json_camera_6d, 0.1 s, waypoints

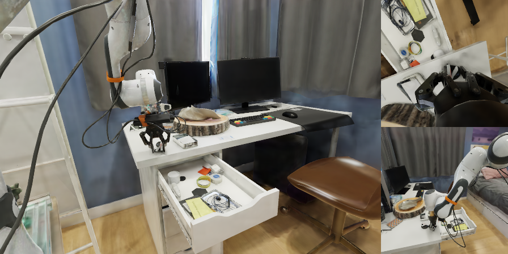R -144 104 866, 12 95 27, -99 13 1, 47. Camera 343, -6 -96 -28
{"arm": {"position": [-0.144, 0.104, 0.866], "rotation": [0.030, 0.271, -0.962, -0.992, 0.128, 0.005], "gripper": 0.047}}

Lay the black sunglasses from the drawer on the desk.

{"arm": {"position": [-0.143, 0.104, 0.865], "rotation": [0.031, 0.267, -0.963, -0.992, 0.128, 0.004], "gripper": 0.087}}
